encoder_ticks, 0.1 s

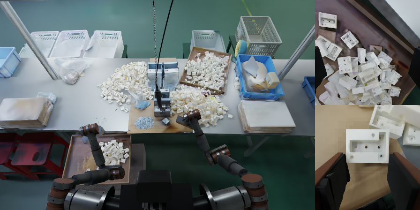R joints -55 90 80 -91 -8 111 45, 554 -228 37, 31 -16 -94, -46 -89 0, 35. L joints -115 -108 75 -119 23 119 -24, 472 435 41, 31 -2 -95, 58 -79 20, 72. Camera -118 -21 1311, 56 1 -83, -1 -100 -2
1425,3073,2959,1018,1952,3309,2556,35,742,820,2902,692,2313,3400,1769,72

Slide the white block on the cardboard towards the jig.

1454,3112,2962,1081,1900,3303,2628,30,746,818,2903,692,2314,3397,1769,72
